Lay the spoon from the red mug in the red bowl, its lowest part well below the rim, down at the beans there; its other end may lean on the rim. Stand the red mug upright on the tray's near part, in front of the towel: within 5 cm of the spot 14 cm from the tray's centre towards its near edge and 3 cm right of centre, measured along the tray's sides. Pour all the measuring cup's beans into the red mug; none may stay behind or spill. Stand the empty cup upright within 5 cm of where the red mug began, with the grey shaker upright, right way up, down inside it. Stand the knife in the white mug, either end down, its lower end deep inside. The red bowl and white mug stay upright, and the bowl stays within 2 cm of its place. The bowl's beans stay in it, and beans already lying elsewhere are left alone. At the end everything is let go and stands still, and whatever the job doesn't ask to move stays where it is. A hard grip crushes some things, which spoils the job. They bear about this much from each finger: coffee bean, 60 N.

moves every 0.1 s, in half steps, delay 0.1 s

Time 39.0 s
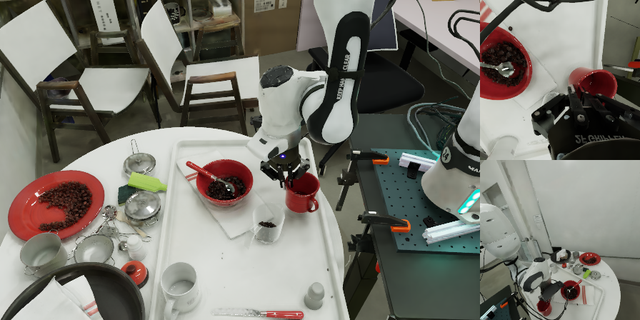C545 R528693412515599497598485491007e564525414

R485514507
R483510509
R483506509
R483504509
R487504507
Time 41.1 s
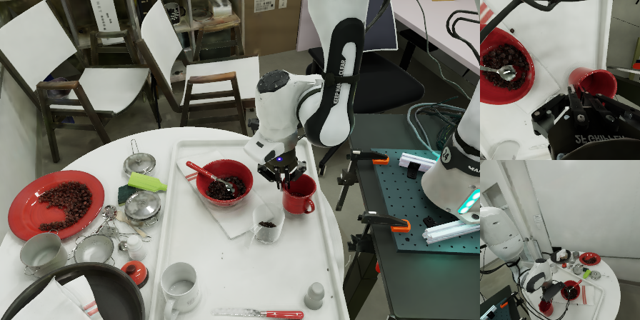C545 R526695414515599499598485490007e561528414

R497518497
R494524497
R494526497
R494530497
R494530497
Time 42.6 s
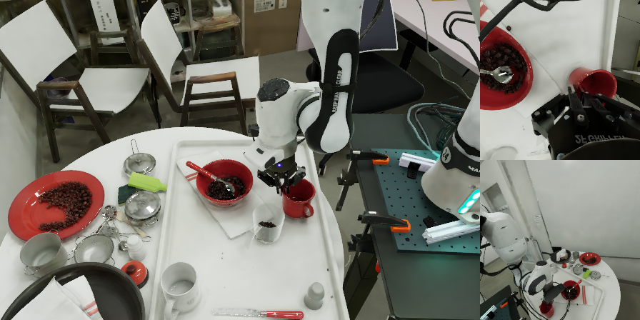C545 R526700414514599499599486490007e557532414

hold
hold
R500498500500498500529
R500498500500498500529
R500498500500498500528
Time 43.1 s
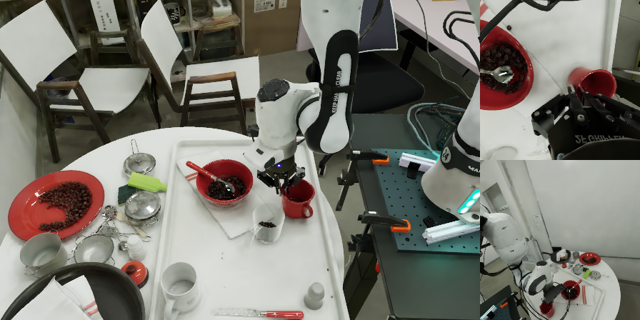C545 R526701414514599499599486491012e557532414

R501498501500500500519
R501498501500500500510
hold
hold
hold
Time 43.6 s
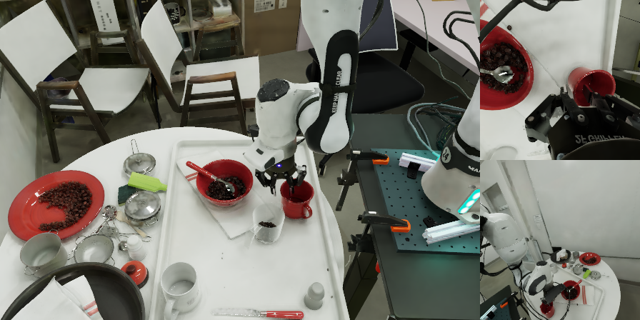C545 R526701414514599499599486491036e558532414

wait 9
R500454497500500500518
R497408494501502499518
R485394472513512495515
R478392454522522491505
R470422433532530489500
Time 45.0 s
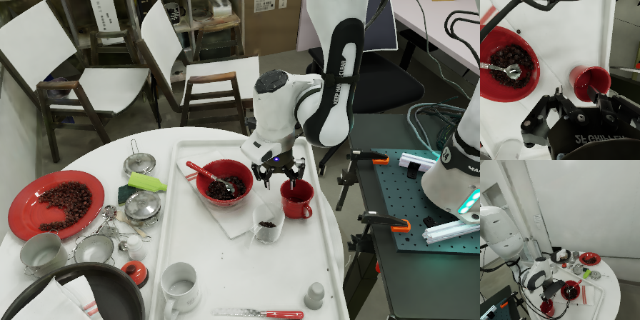C545 R523692413513599502598487488054e561527411

R464452416535534486500
R461480416538536486500
R454498426538538486500
R449506435539540488500
R446514438539540488500
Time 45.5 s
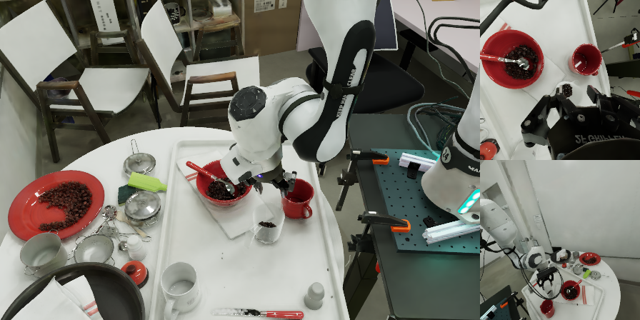C545 R516683399521596520594487467053e562521393

R445522436541540486500
R444526434539540485500
R458528452528530488500
R461528454527528489500
R468526461524528489500
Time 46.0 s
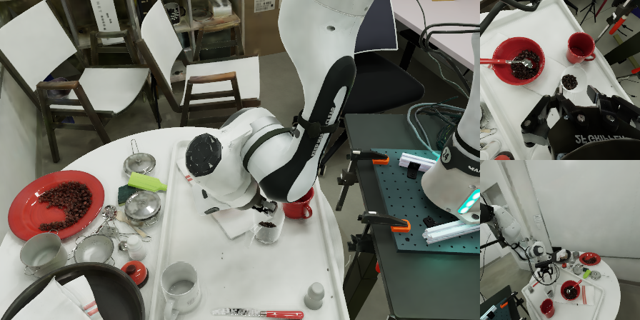C545 R507682387531588536584492447053e555528380

R468522461524528489500
R476520467517520491500
R479520467515518493500
R485518472514518491500
R487516473514518491500
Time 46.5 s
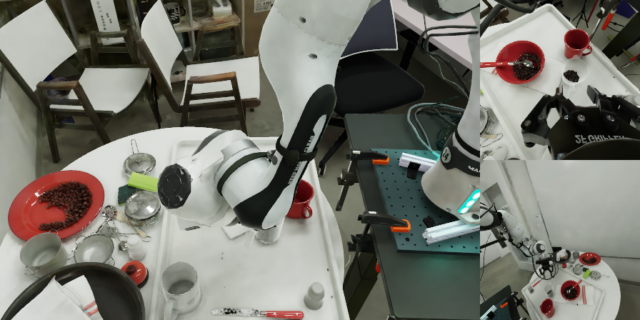C545 R502683382537583542578497437053e550535374

R488516472513516493500
R489516473511514491500
R492516473511514491500
R494514475510514493500
R495514476510514493500
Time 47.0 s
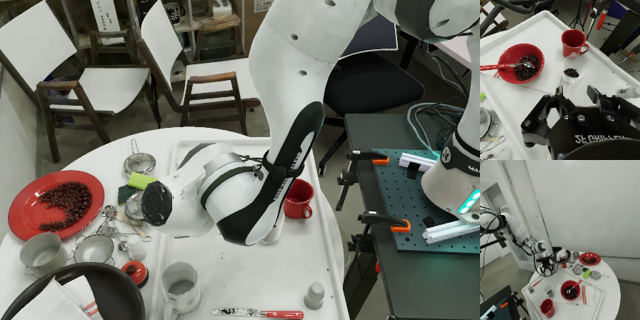C545 R499684379541579545574500433053e548540371

R499514480507512493500
R502514483504508493500
R507514487503508494500
R508512488503506494500
R510510490503506494500
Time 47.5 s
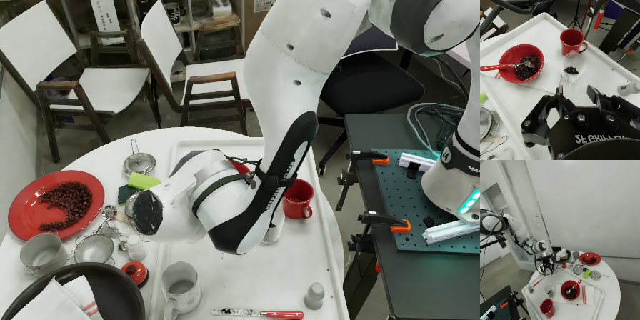C545 R497684377543578546572501431053e547543370

R510510490503506494500
R507510490501506496500
R504508493
R500506497
hold
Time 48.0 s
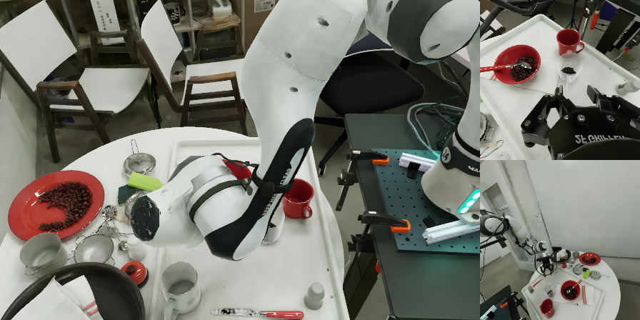C545 R499685376546576545570500429053e546545369

hold
hold
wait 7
R514520508500498500500
R523538516
R526548519500496500500
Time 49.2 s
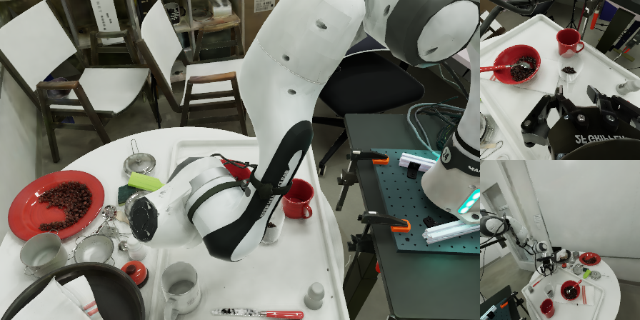C545 R499686376546576546570500429053e546546369

R523556522
R520554522497494503500
R513546521499494504500
R509536520499494504500
R505528518499496504500
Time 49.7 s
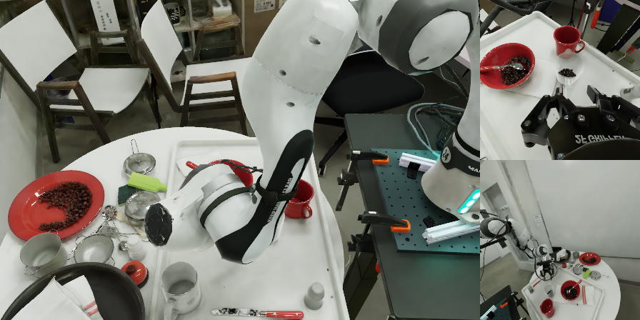C545 R504693379547575545570499429053e545548369

R503526517499496504500
R502526516500496506500
R503528517500496506500
R503528517500494506500
R502526516499494504500
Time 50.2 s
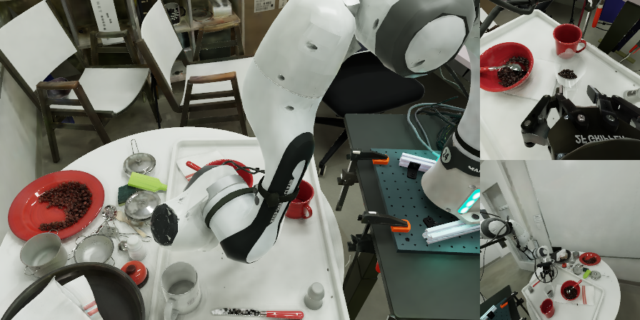C545 R506696381547576545570499429053e544549369

R499520513499496504500
R496516510
R495514509499496504500
R496512507499496504500
R494512506499496504500
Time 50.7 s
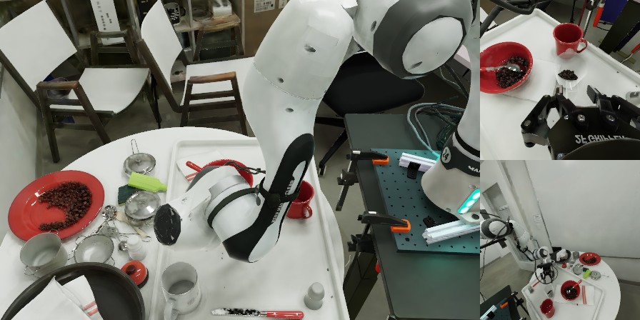C545 R506697382547576545570499429053e544550369

R497512506
R500508503
R500506500
hold
R501500496
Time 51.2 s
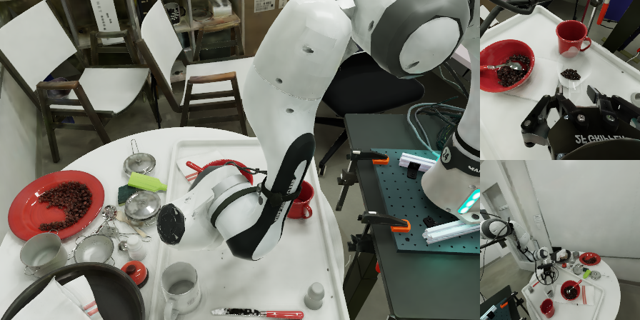C545 R506699383545577546572500430053e544550370

hold
hold
hold
hold
hold
R500498500501500499460
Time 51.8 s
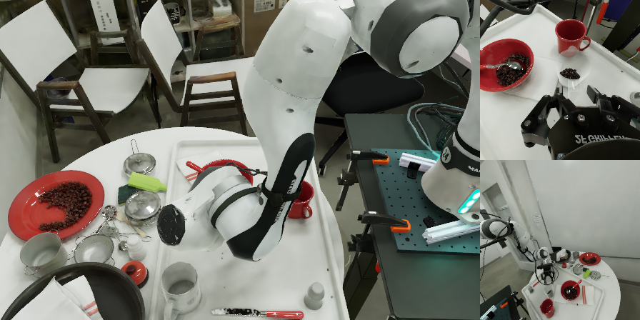C545 R506699382545577546571500430053e544550370

R500498500501500499460
R500498500501500499460
R500498500501500499460
R500498500501500499469
R500498500501500499473
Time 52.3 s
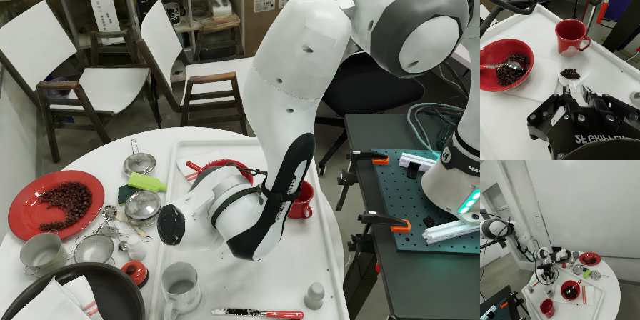C545 R506699382545577546571500430027e543550370

R500498500501500499473
R500498500501500499473
hold
hold
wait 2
R503458497496494502490
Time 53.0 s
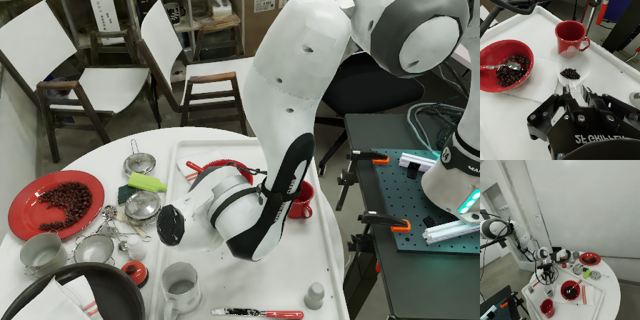C545 R506699382546576546571499430027e544549370

R510414495492490503490
R527400492480480506490
R544394492472470506490
R559410493462464508490
R569430497458460510490
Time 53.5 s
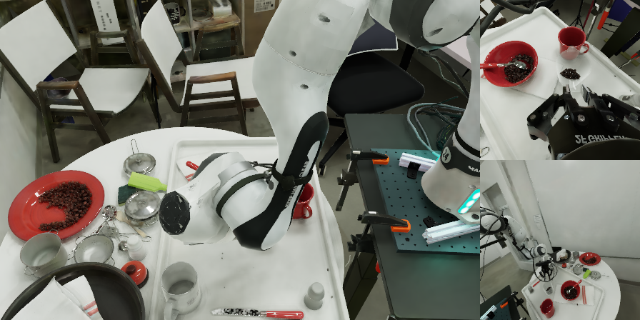C545 R506689380540580545577497437027e548540372

R574446501456460508490
R576452504456458508490
R575454505456458508490
R574452504456458511490
R571452507456458511490
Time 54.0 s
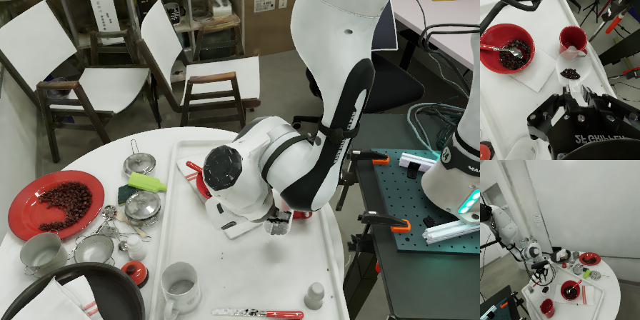C545 R515682380528591532590487459027e559524380

R571450509458458512490
R570450514458458512490
R570450517458460512490
R568452518459460514490
R567452519459462514490
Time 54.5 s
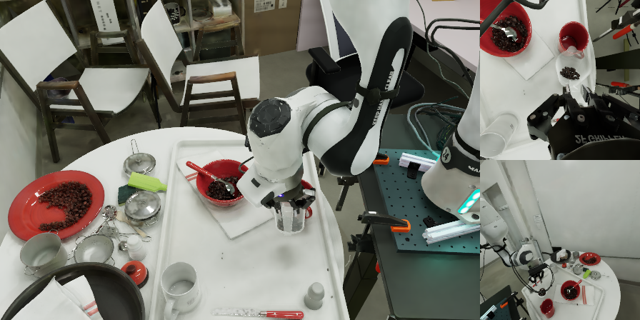C545 R525677381518597514598484486027e570514389

R564454522459462514490
R563454527461462515490
R557458532464462515490
R550464537471466516490
R543470536476472516490
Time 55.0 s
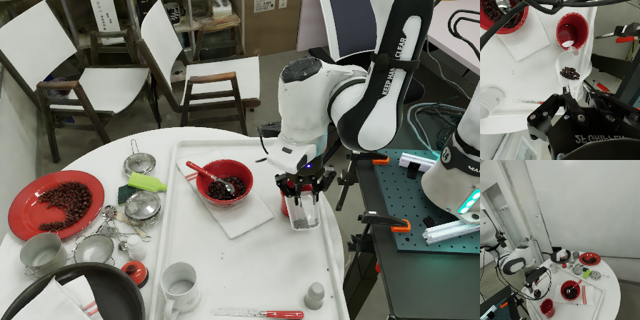C545 R535672384514599491598487512027e581508398

R532480530486480515490
R526484528490484513490
R525488526493486510490
R522488526493486510490
R525490529495486509490
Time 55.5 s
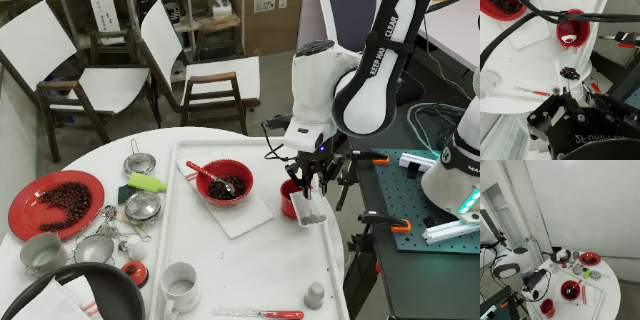C545 R540669386511597480597494525027e588505402

R526490530495486509490
R529490530493486507490
R525492526496490504490
R520494525500494503490
R517496519
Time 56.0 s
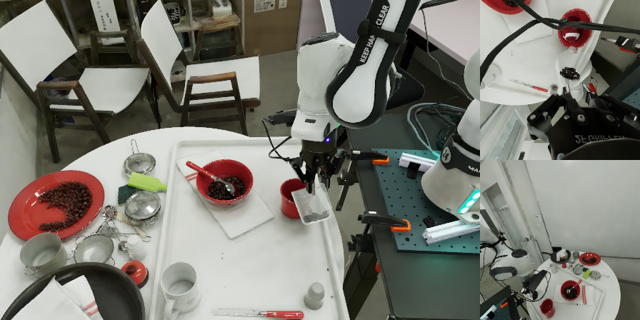C545 R542667388509596474595499531027e591505404

R516496515
R515496514
R515496517
R513498518
R509498514
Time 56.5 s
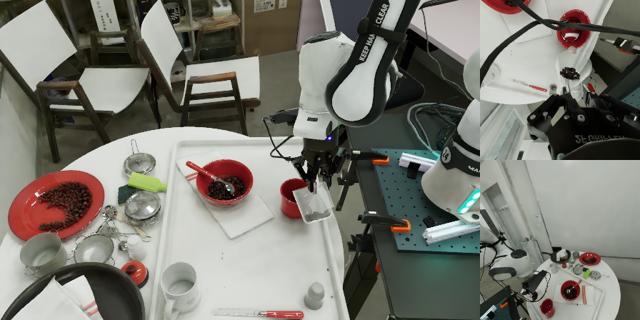C545 R543667389509596474595500532027e591504403

R504500507
hold
hold
R497502497
R496502499
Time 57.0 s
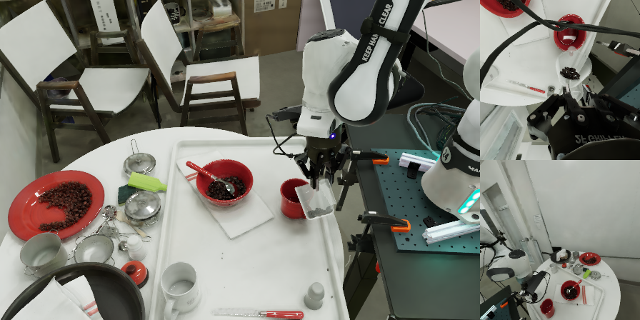C545 R544667391509597476594499533027e592503401

R496502499
R496502499
R496502499
R497502497
R497502497
R498502496
R498502496
R496510504487500496490
R490516513474500492490
R486522523461500488490
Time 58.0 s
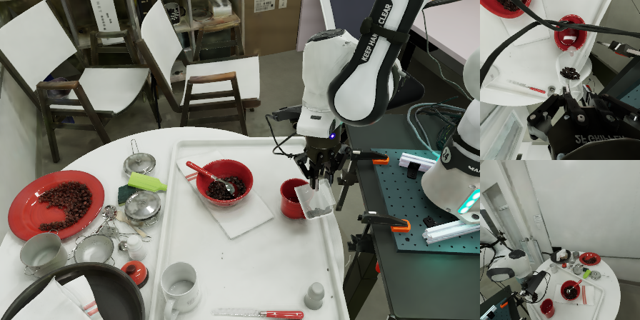C545 R544667391509596475595500533027e592504403

R481528529456500486490
R480520530453500486490
R480512527453500486490
R482504525454498484490
R484498526459498486490
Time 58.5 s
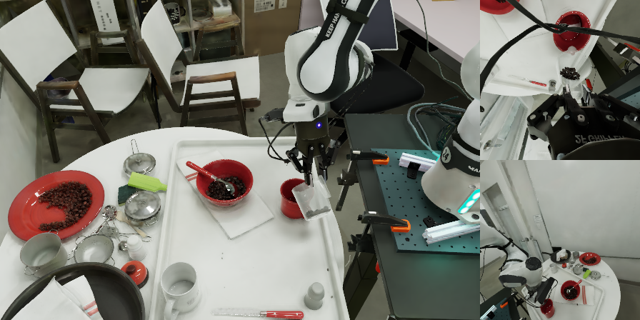C545 R542670396515587453595500531027e590511420

R487496526463496487490
R489496526466496487490e504558586
R492496526469496487490e506558583
R495498526470496488490
R496498524473498488490
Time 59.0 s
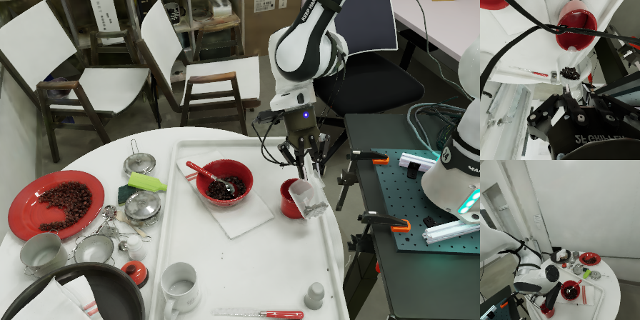C545 R539669400520574436595501532027e589519433

R498500523477496489490
R501500523480496489490
R502500521481494491490e506548549
R505498521483494489490e508546546
R506498522484496491490
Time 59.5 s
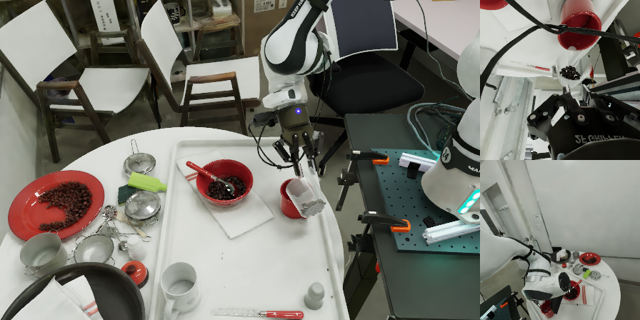C545 R538669402522565427595502531027e590526442

R505498521486496489490
R505498521486496489490
R505498521486496489490
R506500522488496489490
R511500524488496489490e509544537
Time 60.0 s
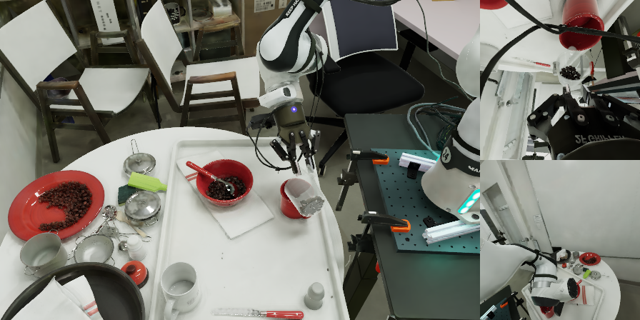C545 R536669404523558422595503531027e590533447

R512500525488494489490e512546536
R511500524487496488490
R506500522487496488490
R505498521487496488490
R506500522487496488490
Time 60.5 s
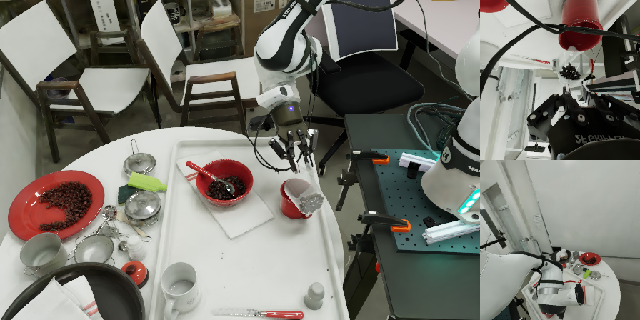C545 R536669406525551418595504531027e591539452

R508500524485496486490
R509502528485496486490
R509506531484494485490e502564532
R509506531484494485490e502568532
R509506528485494486490
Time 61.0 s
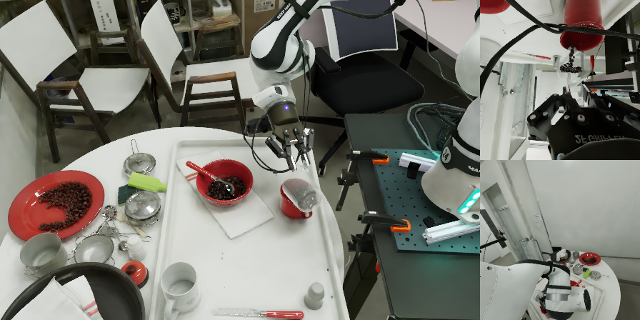C545 R535670408526543414595504531027e591546456

R508506527484496485490
R509506528484496485490
R509506528485494486490
R512504525490494488490
R515502519494494489490
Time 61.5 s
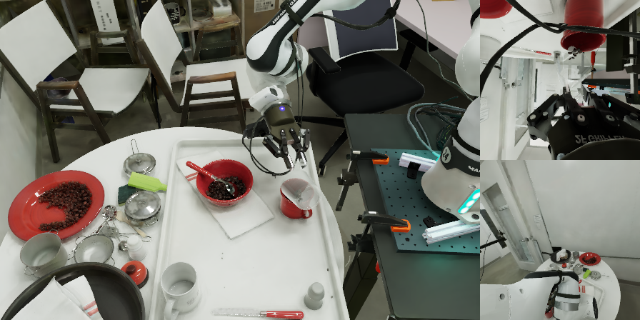C545 R533671411527533410595504530027e591555460

R517500517498492490490
R519498515501492490490
R522496515501492490490
R516498512503494491490
R512500508503496494490
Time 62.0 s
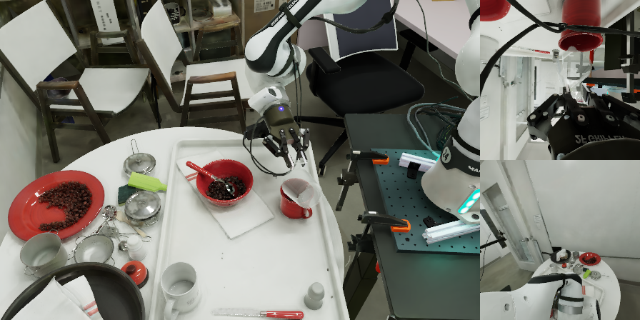C545 R534671412529530409595502531027e590558460

R506502503
hold
hold
hold
hold
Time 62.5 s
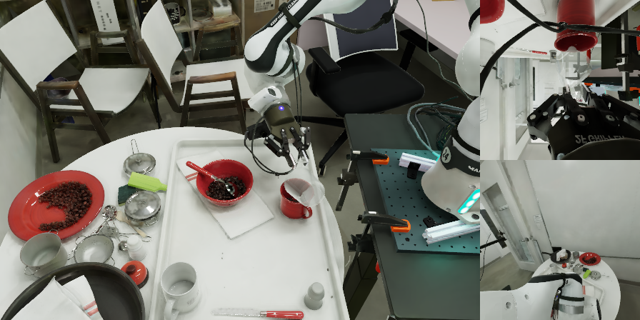C545 R535671413531530410595500533027e590558460

hold
hold
R507478484516500507490
R512458467531500510490
R517440450547500517490
R528424441556498520490
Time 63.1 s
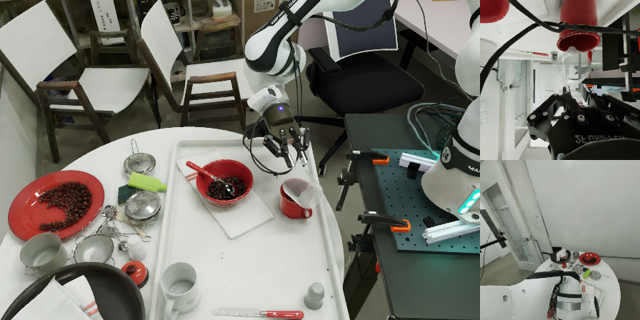C545 R534670411530536412595501532027e591553458

R532428440561496520490
R532438443563498521490
R514460444561498522490
R497476448559498523490
R479492452557496524490
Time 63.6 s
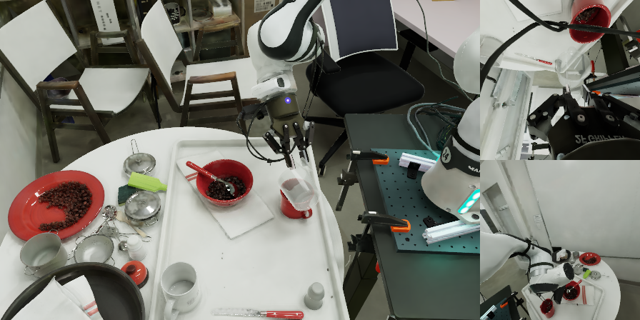C545 R531660400525566429593504536027e595527444

R466502457554496527490
R455508460553494528490
R450510463553494528490
R445514467556492528490
R441516472556492528490
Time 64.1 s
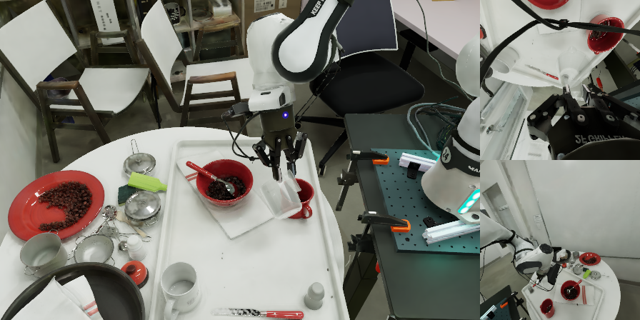C545 R521661391514588454590508542027e590515427

R439520478556492531490
R436520480553492531490
R433520483552492533490
R435518485548494531490
R447508489535496525490
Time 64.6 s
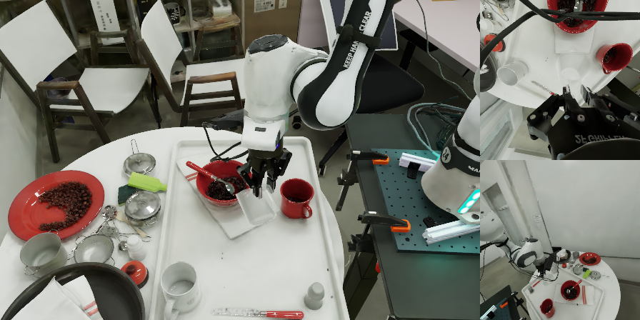C545 R509666385500599487585507552027e578512410

R440508487533496526490
R433510489533496526490
R445508492527498523490
R439518480527496523490
R431528476530496526490
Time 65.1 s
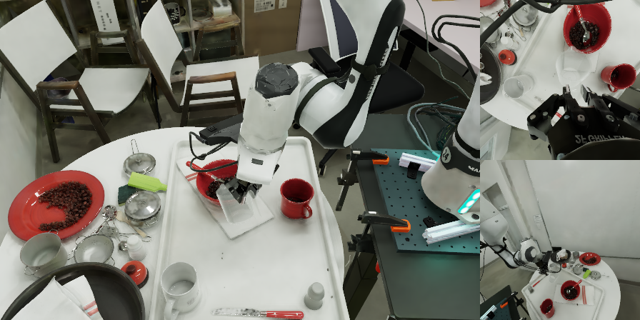C545 R499668384486598511582505558027e570514393

R420540479535494527490
R413548481538492527490
R406554486540492527490
R405556490542492529490
R412572494537494524490
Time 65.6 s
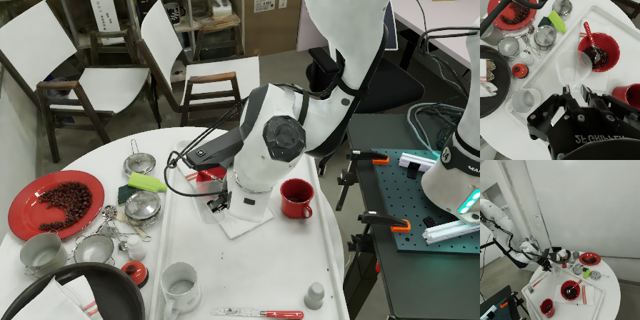C545 R485672382468588534577503564027e563520377

R424586496532494522490
R449576499520496514490
R472584501510498507490
R486582503
R496566504
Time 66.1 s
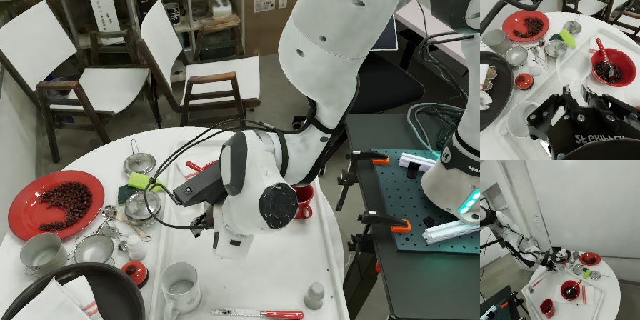C545 R473682381457577548574499567027e554533366

R502562504
R504558501
R507548501
R508544500
R508542500e486530492
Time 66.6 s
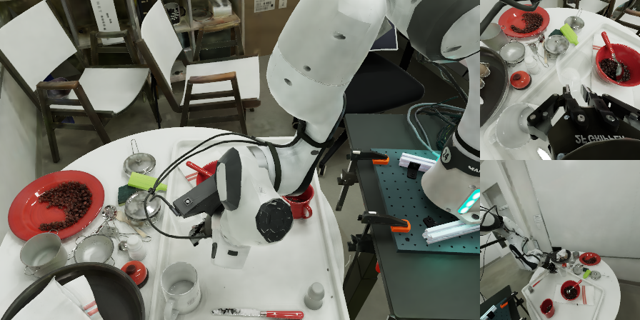C545 R472690381457576549574499567027e550540364

R511540500e487528493
R511540500
R513538498
R511538497
R511538497
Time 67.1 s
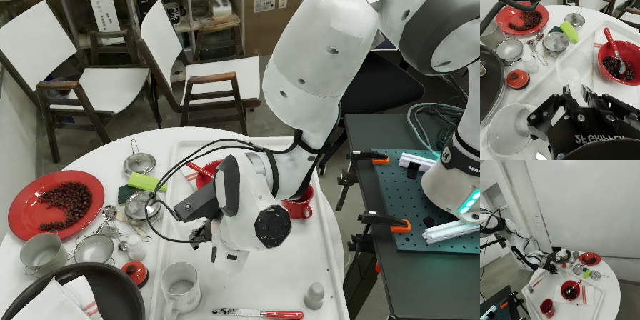C545 R471694381457576549574499567027e549543363

R511536497
R514532497
R514526497
R514522497
R514520497
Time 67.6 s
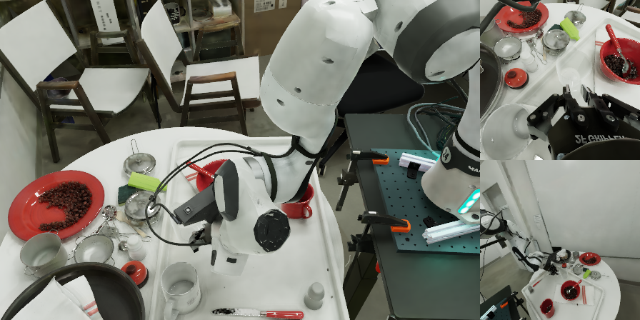C545 R471697381457576549574499567027e548546363

R514518497
R517518497
R514518497
R511514497
R507506498
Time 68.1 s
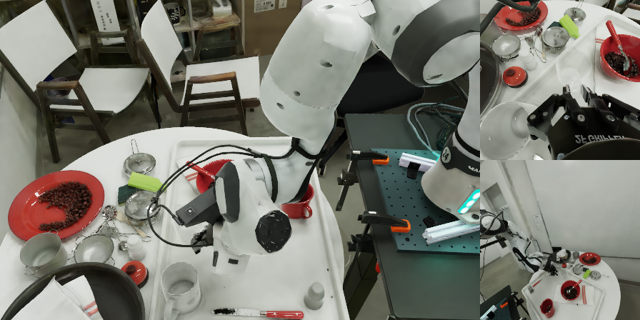C545 R472699381457576548574500567027e547546363

hold
hold
hold
hold
R503500500500500500525
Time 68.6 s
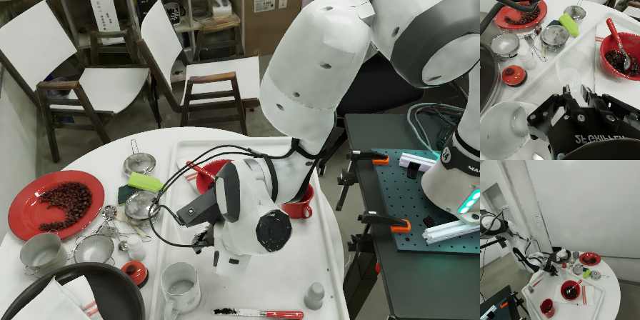C545 R473699381457577548574500567027e547547363

R503500500500500500525
R503500500500500500525
R501500501501500501517
R500498503501500501508
hold
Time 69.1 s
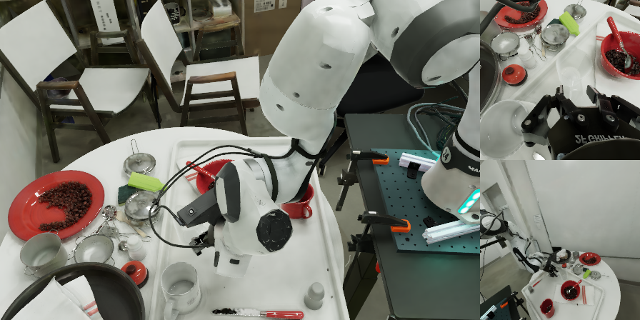C545 R473699381457577547574500567052e547547363

hold
hold
hold
hold
hold
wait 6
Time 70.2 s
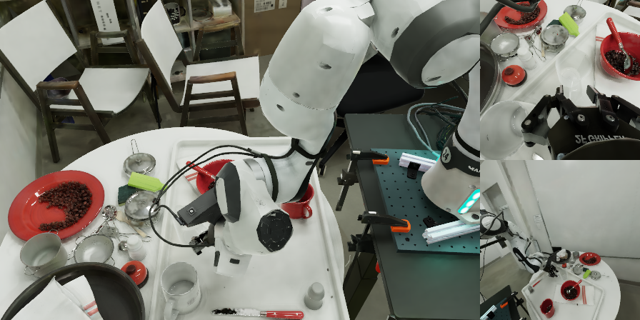C545 R473699381457577548574500567052e547546363

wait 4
R519460483499502499500
R537422466497504497500
R562416454490508493500
R582424448484512491500
R596440451480514486500
